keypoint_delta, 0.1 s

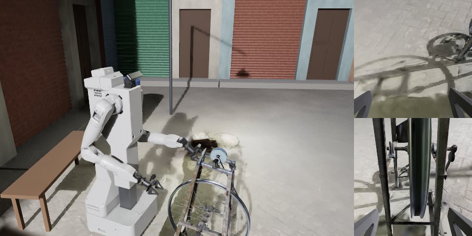R -135 1253 1766, 87 32 -37, -39 -2 -92, 80. L 211 1140 2090, 76 62 -21, -40 19 -90, 89. Base. Camera 1840, 0 34 94, 100 0 0

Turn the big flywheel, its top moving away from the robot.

R500514500502501504498500496 L500514500502500504498501496 B500500500
